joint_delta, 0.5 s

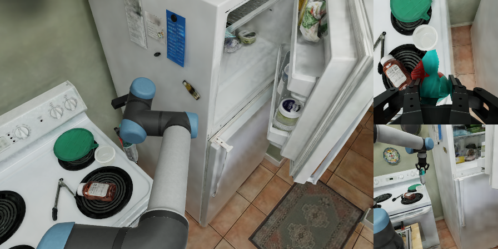R joints -158 -82 95 -108 -70 -44, 436 414 269, -6 34 -94, 91 -36 -19, 36. Camera -2 -49 1065, 57 27 -78, 44 -90 1

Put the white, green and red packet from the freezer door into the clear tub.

R623639350479476622464
